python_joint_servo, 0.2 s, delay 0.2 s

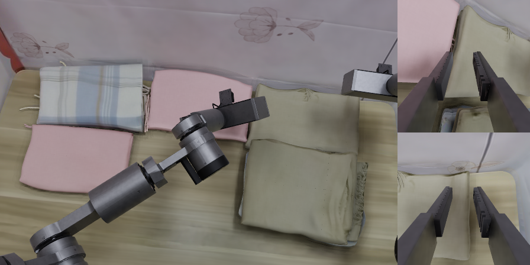R joints 142 -88 -80 -66 -5 92 -4, 600 -369 119, 44 -5 -90, -12 -99 0, 22. L joints -116 -121 139 -60 14 61 -70, 548 -92 105, 53 -39 -75, 5 -87 48, 21. Camera 67 -9 964, 44 2 -90, 5 -100 0
right.servo_j([2.479, -1.531, -1.401, -1.154, -0.092, 1.598, -0.066])
right.gripper.move(0.022)
left.servo_j([-2.017, -2.115, 2.420, -1.045, 0.241, 1.059, -1.219])
left.gripper.move(0.021)

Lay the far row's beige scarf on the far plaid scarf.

right.servo_j([2.393, -1.527, -1.404, -1.103, -0.076, 1.468, -0.069])
left.servo_j([-2.005, -2.125, 2.458, -0.848, 0.305, 0.878, -1.334])
left.gripper.move(0.022)
